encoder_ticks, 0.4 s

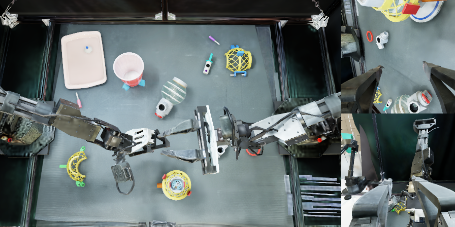R joints 18 -11 41 19 -42 -15, -109 -5 339, -11 98 17, 99 12 -3, 28. L joints -12 1 36 29 5 47, -82 15 120, -12 -72 -68, -9 69 -72, 59. Camera -207 -15 934, 27 -1 -96, 0 -100 1
2254,1917,2511,2267,1569,1874,28,1906,2062,2462,2381,2109,2587,59

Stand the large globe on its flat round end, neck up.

2016,1947,2281,2137,2040,1795,27,1925,2123,2371,2441,2375,2830,60
